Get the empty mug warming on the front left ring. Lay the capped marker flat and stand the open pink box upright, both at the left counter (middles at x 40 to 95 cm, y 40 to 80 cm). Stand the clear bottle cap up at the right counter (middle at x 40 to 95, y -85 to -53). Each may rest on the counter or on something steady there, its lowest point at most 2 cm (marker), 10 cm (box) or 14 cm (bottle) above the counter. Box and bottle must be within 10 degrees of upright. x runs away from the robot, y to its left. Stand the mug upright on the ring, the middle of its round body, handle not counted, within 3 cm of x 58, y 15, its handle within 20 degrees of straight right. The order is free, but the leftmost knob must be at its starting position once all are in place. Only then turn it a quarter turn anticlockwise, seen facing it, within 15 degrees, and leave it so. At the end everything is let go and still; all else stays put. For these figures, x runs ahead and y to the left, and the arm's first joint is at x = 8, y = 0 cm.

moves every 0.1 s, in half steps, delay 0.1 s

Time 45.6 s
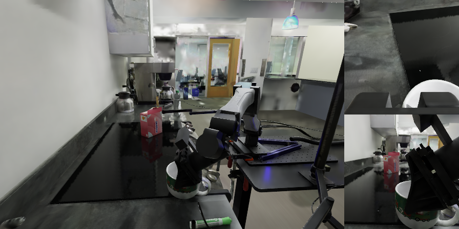C517 R503597363420560511512498599009

R492438508498442502492
R482430507494440506492
R480426505493436510492
R480422509491434512492
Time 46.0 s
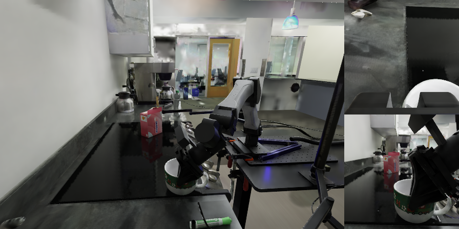C517 R505597367424565493488497599008

R481418513491434514493
R479414519489432517493
R477408525487432519493
R476404535487432521493
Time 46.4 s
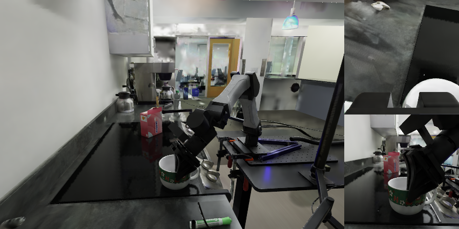C517 R504597373432568472461499592007

R476400541485430523493
R476400545485430525494
R478400547485428527494
R480396547485428529494
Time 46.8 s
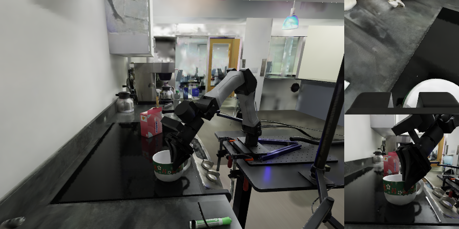C517 R501595384445569452438505578007

R484392549486426531494
R492392546486426531494
R494390544486426533494
R498394538486424533494
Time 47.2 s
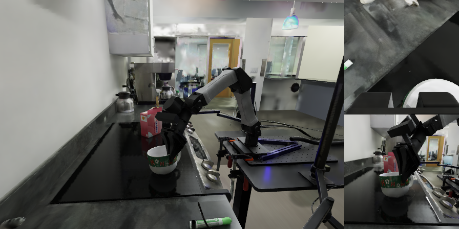C517 R499593398464567435418510556007

R498398532484424533494
R501416524484424533494
R507444522485424529494
R521470521487424521494
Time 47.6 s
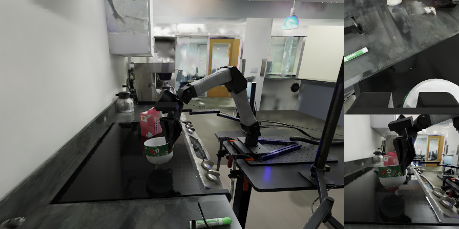C517 R498586406479563425406508534007

R531482520489424517494
R537484520487426517494
R539480520485428517494
R532482508483444519494
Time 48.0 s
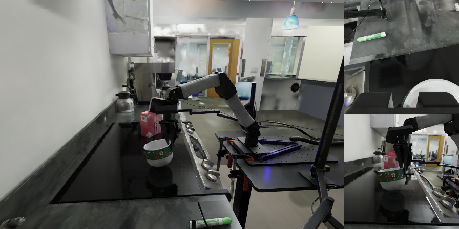C517 R500591412504563423401510503007

R524484499483460519494
R519486489483474517494
R509488486483484513494
R505494486485488511494
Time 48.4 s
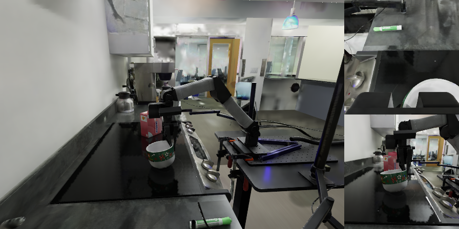C517 R503593416515562423401507486007

R503498484484492509494
R503502484486494509494
R501506486486494507494
R497508488488494509494
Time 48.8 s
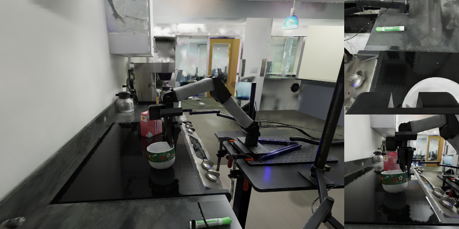C517 R503595415516560422402506484007

R500512492492496506494
R500514490492496506494
R502514492494496504494
R502512496496498504494
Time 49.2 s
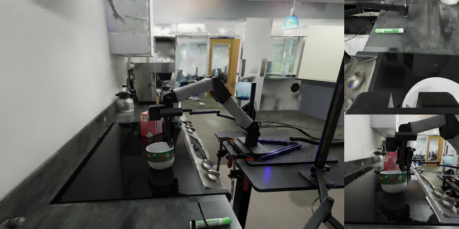C517 R503595414516558420401504483007

R504512498496498504494
R504514498
R504512498
R502510498
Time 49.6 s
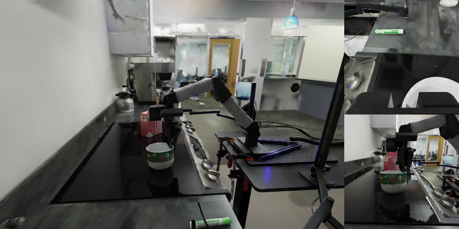C517 R503595414515557419401502483007

R502510498
R502510498
R502510498500496502534
R502510498500496502534
R502510498500498502529
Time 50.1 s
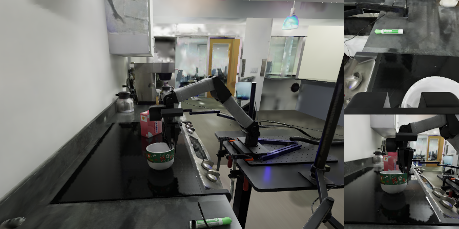C517 R503595414515557419401502483022

R502506498500498502508
hold
R500494500
R502494500
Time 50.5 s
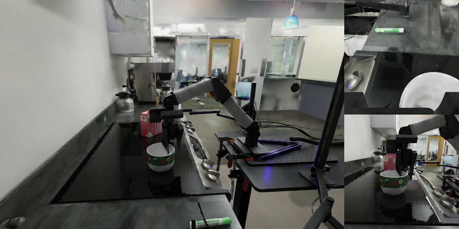C517 R503597414516557419402502482041

R502494500
R499476510500506500500
R497458518500514500500
R493432528500522500500
R494406532500530502500
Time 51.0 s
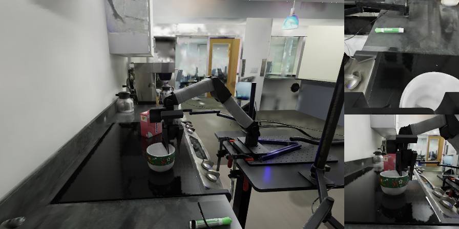C517 R503597414515557419401503484041

R486390547498534504500
R483386555496536506500
R479406567494532506509
R484430577492528504509
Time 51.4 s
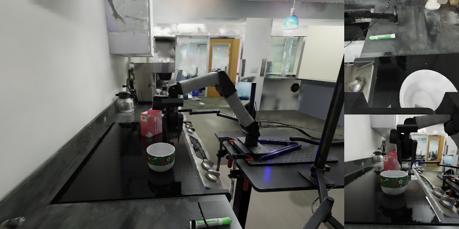C517 R502584420503557418400501498043

R488446581490526502512
R492448582486522503505
R496442578484520505510
R498434576482518509506
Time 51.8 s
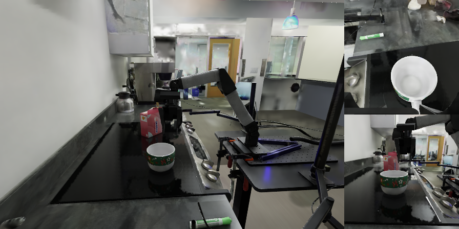C517 R498580436490555417401502514058

R500432576483518511510
R502432576483518513505
R506438576483518515507
R510444578483520515500
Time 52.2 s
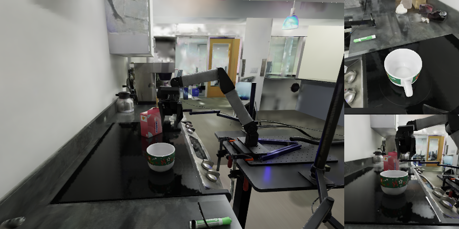C517 R497576448480550416403501523069

R514456577483520515505
R514464577483520517500
R514470577485520519500
R512474578487520521500
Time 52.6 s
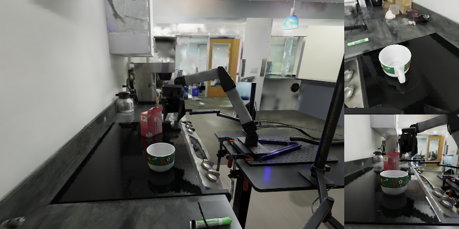C517 R499575462469544416407501536073

R512476578487520523500
R512476578487520523500
R512476578489520523500
R512476580489520523500
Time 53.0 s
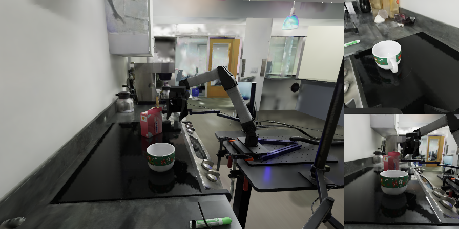C517 R502578475457537418412501547073

R512478580489520525500
R512482580489520523500
R506490580489520521500
R500498580487520519500
